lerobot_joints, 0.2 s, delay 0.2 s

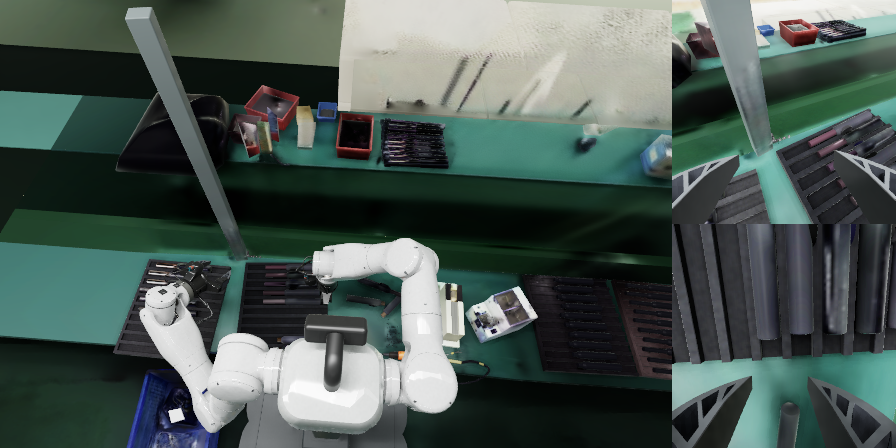R joints 6 -91 -46 -82 83 42 17, 364 35 89, 1 2 -100, 100 2 1, 45. L joints 103 -74 -140 -112 15 37 -82, 363 412 235, 76 -31 -57, -37 -93 1, 90. Camera -154 2 1423, 52 2 -85, 7 -100 2
{"right_j1.pos": 6.4, "right_j2.pos": -91.0, "right_j3.pos": -46.3, "right_j4.pos": -82.5, "right_j5.pos": 83.2, "right_j6.pos": 42.5, "right_j7.pos": 16.7, "right_grip.pos": 50, "left_j1.pos": 102.8, "left_j2.pos": -73.8, "left_j3.pos": -140.5, "left_j4.pos": -112.3, "left_j5.pos": 14.9, "left_j6.pos": 36.6, "left_j7.pos": -81.7, "left_grip.pos": 100}

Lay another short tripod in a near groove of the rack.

{"right_j1.pos": 13.3, "right_j2.pos": -72.3, "right_j3.pos": -59.3, "right_j4.pos": -94.9, "right_j5.pos": 77.0, "right_j6.pos": 30.2, "right_j7.pos": 16.4, "right_grip.pos": 51, "left_j1.pos": 102.8, "left_j2.pos": -73.8, "left_j3.pos": -140.5, "left_j4.pos": -112.3, "left_j5.pos": 14.9, "left_j6.pos": 36.6, "left_j7.pos": -81.7, "left_grip.pos": 100}
